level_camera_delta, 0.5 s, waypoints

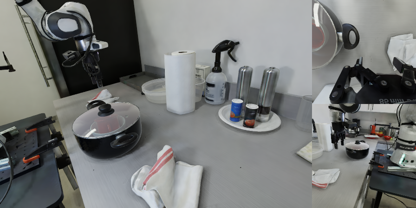R -309 224 731, 0 100 0, -59 0 80, 81. Camera 387, -4 43 90, 100 9 0

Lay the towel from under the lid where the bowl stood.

R460541633500487499501
